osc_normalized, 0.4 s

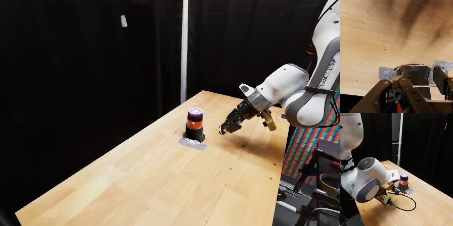R 556 60 62, 54 21 -81, -36 93 0, 41. Camera 350 671 473, 56 -68 -48, -77 -63 0

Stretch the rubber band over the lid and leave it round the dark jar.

[-0.022, 0.017, 0.076, -0.024, 0.066, 0.000, 0.07]
